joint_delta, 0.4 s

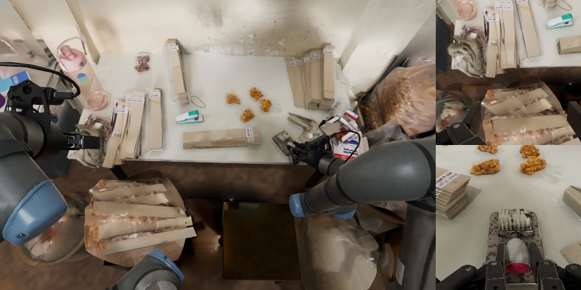R joints -82 -132 -129 45 110 -15, 602 -259 37, 70 45 -56, 54 -84 0, 28. L joints -45 -53 -111 -84 71 41, 371 371 431, 48 2 -88, 0 -100 -3, 88. Camera 74 39 958, 49 1 -87, 3 -100 1

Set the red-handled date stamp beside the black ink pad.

R500537494469500500472
